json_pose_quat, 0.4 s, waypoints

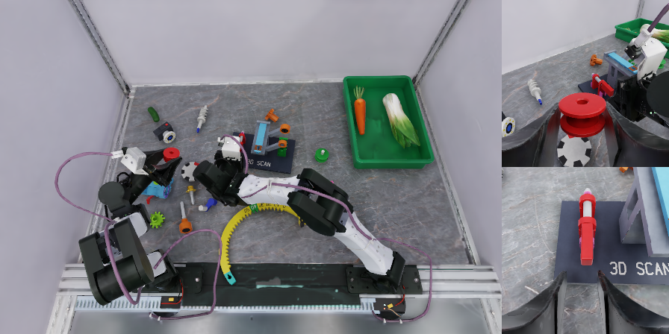R 368 119 59, 94 -14 -31, -15 -99 0, 30. L 300 279 204, 77 -62 15, -63 -78 0, 43. Camera -149 24 948, 48 4 -88, 1 -100 -4
{"right": {"position": [0.368, 0.119, 0.059], "rotation": [0.043, 0.806, -0.059, 0.588], "gripper": 0.030}, "left": {"position": [0.300, 0.279, 0.204], "rotation": [0.256, 0.613, -0.217, 0.715], "gripper": 0.043}}

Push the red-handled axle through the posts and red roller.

{"right": {"position": [0.362, 0.115, 0.061], "rotation": [0.053, 0.789, -0.072, 0.608]}, "left": {"position": [0.299, 0.279, 0.205], "rotation": [0.256, 0.614, -0.216, 0.715], "gripper": 0.029}}
